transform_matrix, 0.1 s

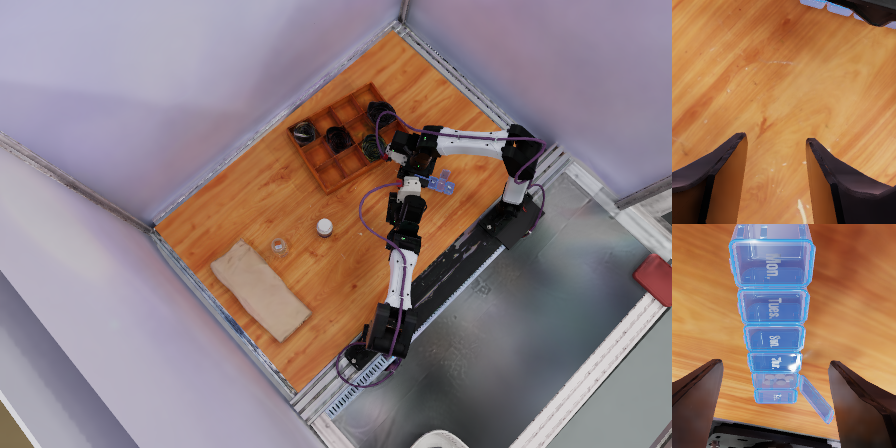R 263 -177 56, 0 -1 -100, 48 -88 1, 66. L 233 -22 122, 52 -55 -65, -72 -70 2, 32. Camera 90 399 1467, 17 -17 -97, -68 -73 1
right matrix: 0.875 0.484 0.001 0.263 0.484 -0.875 -0.006 -0.177 -0.002 0.006 -1.000 0.056; gripper: 0.066
left matrix: 0.465 -0.716 0.520 0.233 -0.456 -0.698 -0.553 -0.022 0.759 0.020 -0.651 0.122; gripper: 0.032

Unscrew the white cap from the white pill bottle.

right matrix: 0.860 0.507 0.054 0.258 0.503 -0.861 0.079 -0.178 0.087 -0.041 -0.995 0.086; gripper: 0.080
left matrix: 0.509 -0.720 0.471 0.232 -0.509 -0.693 -0.510 0.013 0.694 0.020 -0.720 0.121; gripper: 0.043
